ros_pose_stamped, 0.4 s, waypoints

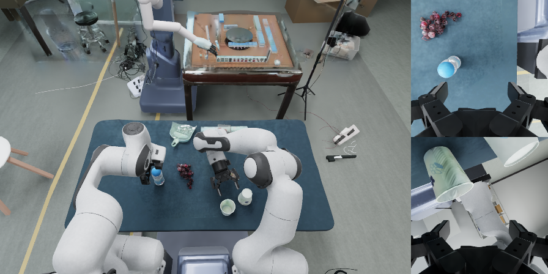R 322 -131 153, -88 -39 -27, 24 -86 45, 85. L 326 237 306, -3 1 -100, -100 1 3, 85. Camera -108 -21 1256, 56 2 -83, 5 -100 1
right_pose: {position: {x: 0.3216, y: -0.1307, z: 0.1533}, orientation: {x: 0.796, y: -0.029, z: -0.545, w: 0.263}}
right_gripper: {position: 0.0850}
left_pose: {position: {x: 0.3263, y: 0.2372, z: 0.3056}, orientation: {x: 0.702, y: -0.712, z: -0.014, w: 0.009}}
left_gripper: {position: 0.0849}

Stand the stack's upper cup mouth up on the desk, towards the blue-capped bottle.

right_pose: {position: {x: 0.3398, y: -0.1574, z: 0.1578}, orientation: {x: 0.701, y: -0.370, z: -0.448, w: 0.413}}
